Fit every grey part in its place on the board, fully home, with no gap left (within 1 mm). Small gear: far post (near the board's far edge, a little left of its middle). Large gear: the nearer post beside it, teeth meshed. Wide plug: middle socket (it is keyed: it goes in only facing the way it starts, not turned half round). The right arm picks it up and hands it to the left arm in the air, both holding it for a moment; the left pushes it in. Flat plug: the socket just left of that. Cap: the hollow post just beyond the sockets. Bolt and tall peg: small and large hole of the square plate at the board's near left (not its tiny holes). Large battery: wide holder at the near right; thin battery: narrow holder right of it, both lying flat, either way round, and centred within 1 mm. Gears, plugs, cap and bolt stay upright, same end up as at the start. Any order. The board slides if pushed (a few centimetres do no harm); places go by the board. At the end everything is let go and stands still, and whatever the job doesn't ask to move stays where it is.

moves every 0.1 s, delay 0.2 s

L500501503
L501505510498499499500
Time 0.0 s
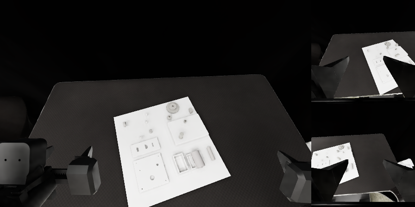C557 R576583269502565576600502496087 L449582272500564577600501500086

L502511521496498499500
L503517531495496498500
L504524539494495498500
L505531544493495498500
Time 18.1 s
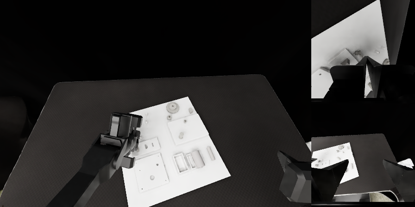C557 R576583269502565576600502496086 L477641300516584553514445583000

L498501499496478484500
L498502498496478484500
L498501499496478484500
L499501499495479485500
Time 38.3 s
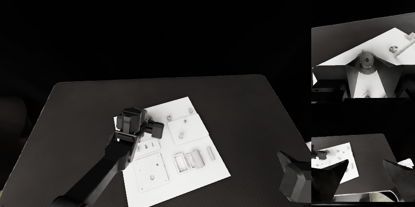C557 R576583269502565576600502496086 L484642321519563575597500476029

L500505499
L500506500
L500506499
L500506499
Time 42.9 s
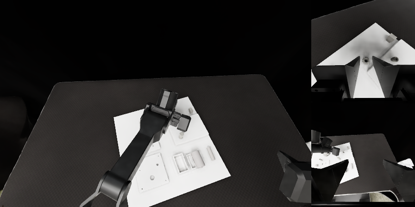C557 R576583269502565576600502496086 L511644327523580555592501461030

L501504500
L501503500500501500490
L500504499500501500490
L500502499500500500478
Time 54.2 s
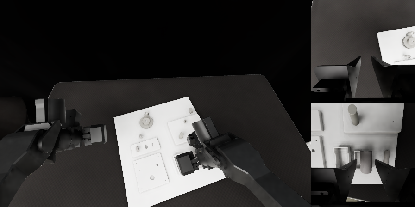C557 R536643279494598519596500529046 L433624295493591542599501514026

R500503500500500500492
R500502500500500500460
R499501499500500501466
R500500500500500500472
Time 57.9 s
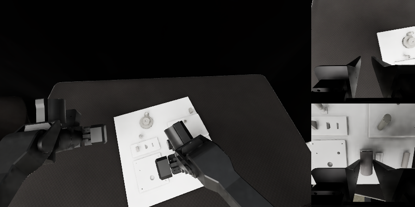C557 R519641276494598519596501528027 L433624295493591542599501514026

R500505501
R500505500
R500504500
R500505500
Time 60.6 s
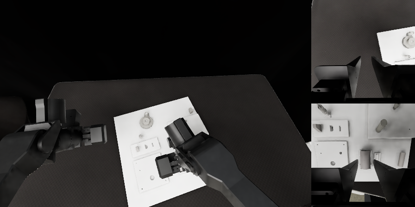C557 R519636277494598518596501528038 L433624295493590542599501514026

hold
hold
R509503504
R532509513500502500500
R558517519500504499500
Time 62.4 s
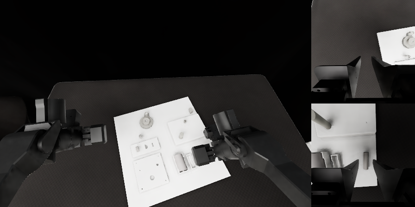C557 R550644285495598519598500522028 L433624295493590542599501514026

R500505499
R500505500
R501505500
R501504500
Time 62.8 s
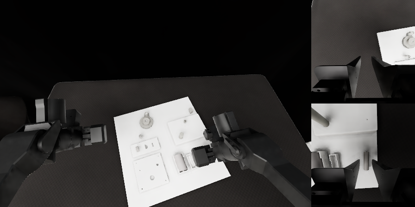C557 R550646285495598519598501522030 L433624295493590542599501514026

R500503499500500500490
R500502500500500500490
R500501500500500500478
R500500500500500500482
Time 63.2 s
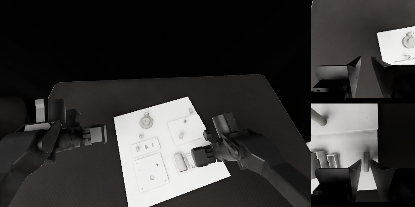C557 R550648285495598519598501522020 L433624295493590542599501514026

R500500500500500500488
R500500500500500500489
R500500500500500500489
R500496500
R500492500
R500491500
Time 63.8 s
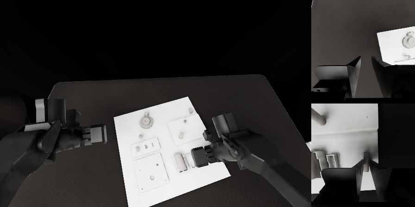C557 R550648285495598519598501522011 L433624295493590542599501514026

R500492500
R500496500
hold
hold
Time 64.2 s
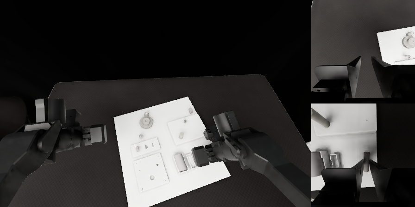C557 R550645285495598519598501522011 L433624295493590542599501514026

hold
R487498497500498500490
R458494488500494500490
R436491479500491500490
R445492479500492500490
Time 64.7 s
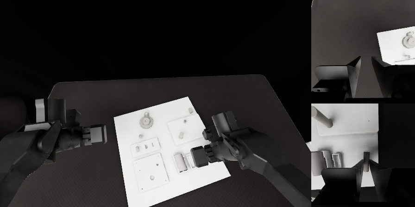C557 R546644284495598519597501524011 L433624295493590542599501514026

R475495490501496500490
R496499498
hold
hold
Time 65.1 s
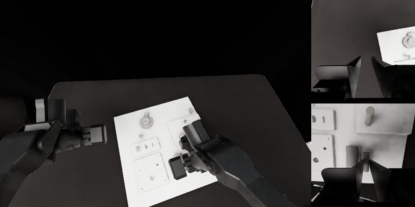C557 R529642277492598519595501532011 L433624295493590542599501514026

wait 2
R500502500
R501504500
R500505500
R500505500
R501505500500501499490
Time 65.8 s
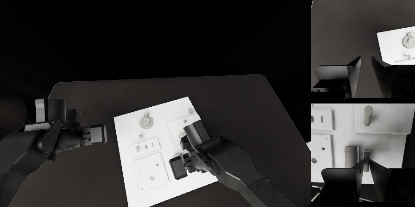C557 R530643277493598519595501532011 L433624295493590542599501514026

R501505500
R500505500
R499506499
R500504500
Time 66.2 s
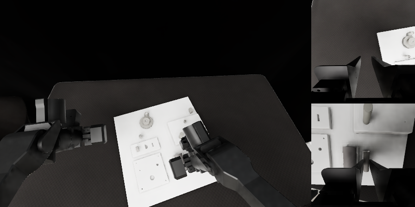C557 R530644278494598519595500532011 L433624295493590542599501514026

R500502501
R500502502
R499501502
R500502501
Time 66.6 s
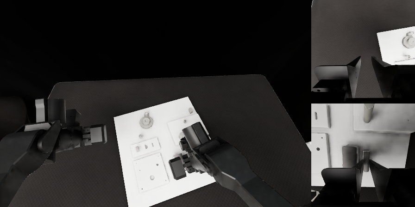C557 R530646278494598519595500532011 L433624295493590542599501514026

hold
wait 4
R500500500500500500514
R500501500499500500511
R500500500500500500510
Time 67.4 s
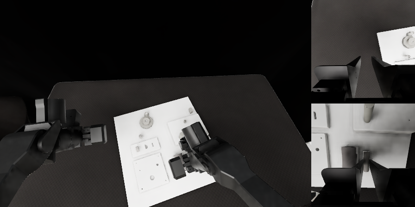C557 R530646278494598519595500532011 L433624295493590542599501514026

R500499500500500500495
hold
hold
hold
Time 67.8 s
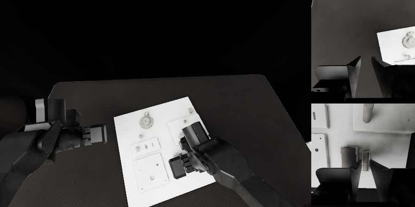C557 R530646278494598519595500531020 L433624295493590542599501514026

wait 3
R500495500
R500490500
R500486500500500500509
R500485500500500500509
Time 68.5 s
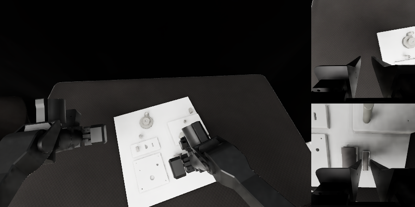C557 R530645278494598519595500531020 L433624295493590542599501514026

R500485500500500500505
R500488500
R500494500
hold
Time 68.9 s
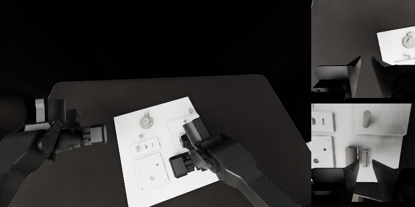C557 R530640278494598518595500531031 L433624295493590542599501514026

hold
hold
R497499508503499502500
R491497527510497504500
R484492546518496507500
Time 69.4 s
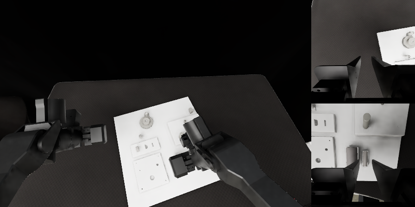C557 R530639278494598519595500531030 L433624295493590542599501514026

R481488557522495508500
R483486553521496507500
R490489536514497504500
R496495515506499502500
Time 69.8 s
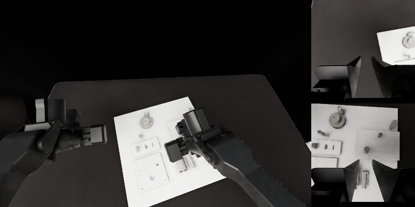C557 R523636296483590541593501537030 L433624295493590542599501514026

R498498503
hold
hold
hold
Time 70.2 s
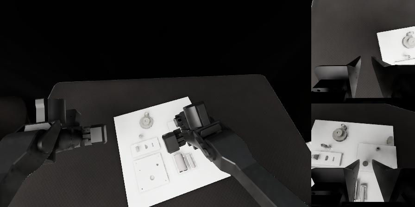C557 R522634303480585548592500538030 L433624295493590542599501514026

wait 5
R500504500
R500508500
R500509500
R500509499
R500510499
R500511500
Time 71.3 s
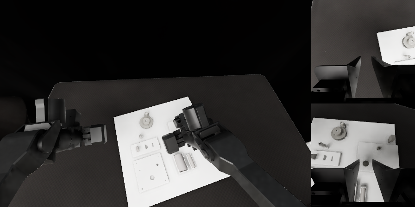C557 R522636302480585548592500538030 L433624295493590542599501514026

R500507500
R500507500
R500508500
R500509500
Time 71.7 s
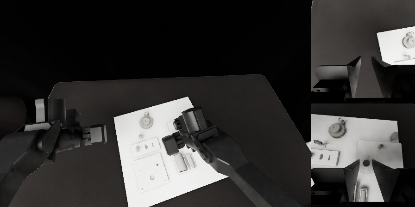C557 R521640302480585548592500538030 L433624295493590542599501514026

R500506500500499500490
R500503500500499500490
R500501500500500500478
R500500500500500500481
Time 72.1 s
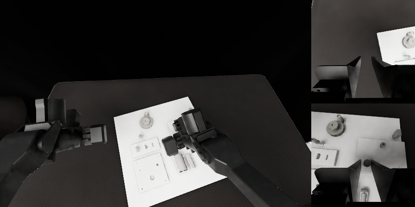C557 R521642302479585548592500539020 L433624295493590542599501514026

R500500500500500500487
R500500500500500500487
R500500500500500500487
R500496500
R500492499
R500488500
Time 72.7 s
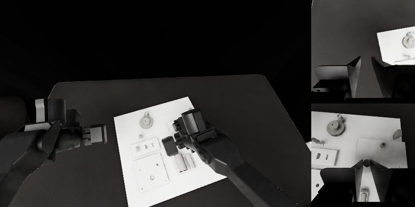C557 R521642302479585548592501539013 L433624295493590542599501514026

R500485500
R500484500
R500489500
R500496500
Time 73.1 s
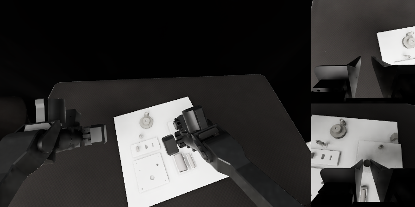C557 R521638302479585548592501539013 L433624295493590542599501514026

hold
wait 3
R488501490499497499490
R461502465496490498490
R433504435493481497490
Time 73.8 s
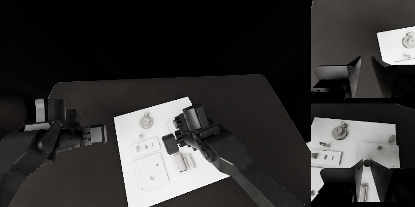C557 R521636302479585548592501540013 L433624295493590542599501514026

R426506414492476495490
R438506415493477495490
R463505439495484496490
R486502474498493498490
